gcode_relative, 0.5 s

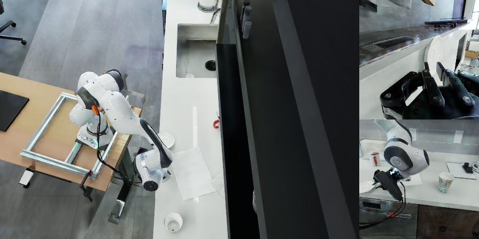R 420 -50 51, -18 80 -58, -12 57 82, 22. Camera 758 -748 1570, -17 52 -84, 95 31 0

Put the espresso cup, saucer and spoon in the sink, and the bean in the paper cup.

G91 G1 X-6.0 Y26.2 Z-15.8 A0.0 B0.0 C0.0 S20.9
